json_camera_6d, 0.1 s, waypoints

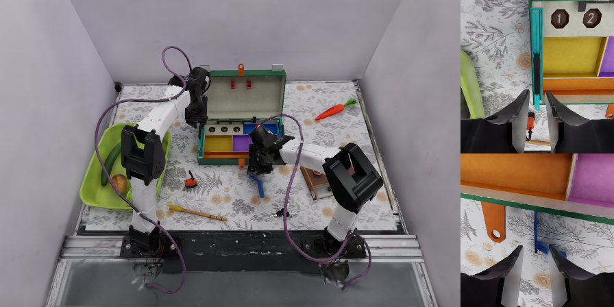R 86 66 1040, -27 19 94, 96 8 26, 28. L -118 -109 1037, 2 20 98, 100 1 -2, 20. Camera 972, -3 -51 -86
{"right": {"position": [0.086, 0.066, 1.040], "rotation": [0.028, -0.978, 0.205, 0.962, 0.082, 0.261], "gripper": 0.028}, "left": {"position": [-0.118, -0.109, 1.037], "rotation": [0.014, -0.981, 0.195, 1.000, 0.010, -0.019], "gripper": 0.020}}

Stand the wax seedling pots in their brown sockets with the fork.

{"right": {"position": [0.087, 0.067, 1.038], "rotation": [0.026, -0.978, 0.209, 0.963, 0.081, 0.259], "gripper": 0.027}, "left": {"position": [-0.116, -0.107, 1.036], "rotation": [0.010, -0.980, 0.198, 1.000, 0.005, -0.023], "gripper": 0.020}}
